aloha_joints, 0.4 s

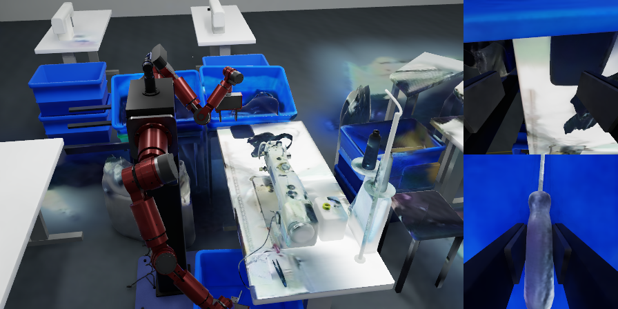R joints 108 -61 71 23 -96 54 -119, 265 -540 -271, 17 43 -89, 93 -38 -1, 24. L joints -128 -117 79 -107 41 137 -67, 373 429 104, -1 -2 -100, 100 2 -1, 78. Camera 116 -1555 1228, 11 82 -56, 99 -14 0
[-2.242, -2.043, 1.377, -1.866, 0.719, 2.389, -1.165, 1.00, 1.891, -1.065, 1.233, 0.405, -1.672, 0.945, -2.072, 0.30]

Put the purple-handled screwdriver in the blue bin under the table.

[-2.242, -2.043, 1.377, -1.866, 0.719, 2.389, -1.165, 1.00, 1.891, -1.064, 1.229, 0.405, -1.669, 0.944, -2.073, 0.22]
